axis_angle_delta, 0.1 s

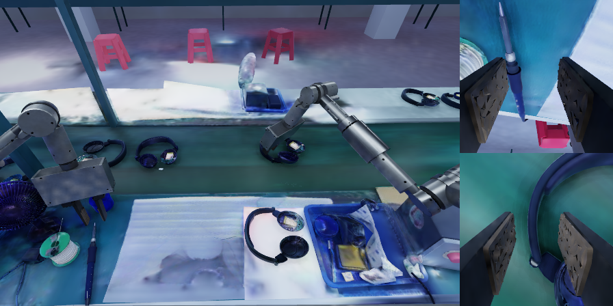R 727 -154 50, 28 23 -93, 64 -77 0, 32. L 406 372 88, -26 -8 -96, 31 -95 0, 36. Base. Camera 81 0 623, 74 0 -68, 0 -100 0

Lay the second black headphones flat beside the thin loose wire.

right position: -0.3 0.6 -0.1; rotation: 0.09 -0.09 0.99 4.5; gripper: 3.2
left position: 0.0 0.0 0.0; rotation: 0.31 -0.30 0.90 0.1; gripper: 3.6
base: 0.0 0.0 0.0
